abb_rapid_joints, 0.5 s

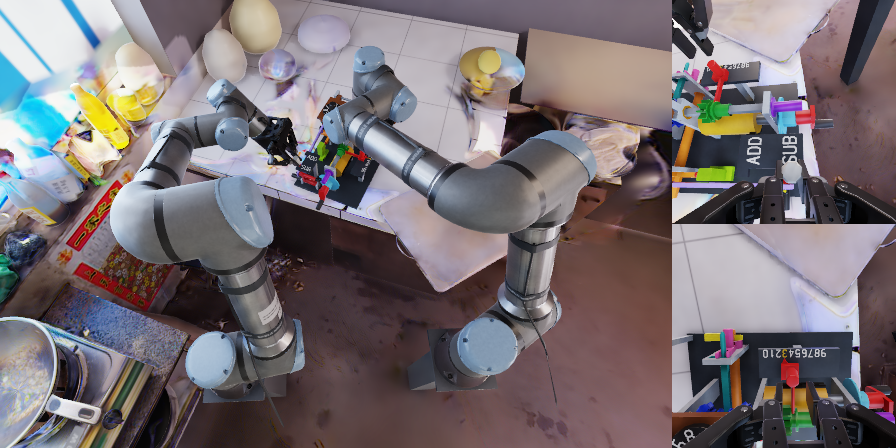R joints -58 -115 -82 -72 90 -211, 626 -81 176, 0 0 -100, -89 46 0, 27. L joints -81 -109 -96 -74 60 132, 586 130 160, -7 -53 -85, -87 45 -20, 18. Camera -122 18 1068, 47 0 -89, -4 -100 -2
T_ROB_R: MoveAbsJ [-58.3,-114.9,-82.3,-72.4,90.3,-211.0], vmax, fine, tool0;
T_ROB_R: g_MoveTo 26.5;
T_ROB_L: MoveAbsJ [-80.9,-109.3,-96.4,-74.5,59.6,131.8], vmax, fine, tool0;
T_ROB_L: g_MoveTo 17.7;

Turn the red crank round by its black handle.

T_ROB_R: g_MoveTo 27.0;
T_ROB_L: MoveAbsJ [-79.4,-108.0,-94.4,-78.7,59.9,133.5], vmax, fine, tool0;
T_ROB_L: g_MoveTo 32.7;
